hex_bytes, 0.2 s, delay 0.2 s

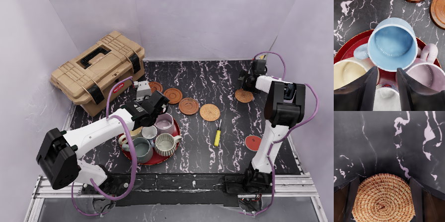R 424 834 640, 19 77 61, 96 0 -29, 75. L -112 702 416, -20 65 73, 97 0 26, 28. Camera 852, -2 86 51, 100 3 0

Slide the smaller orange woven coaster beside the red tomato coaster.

74C7E97748067F77FA2EC800800800800800800B3F
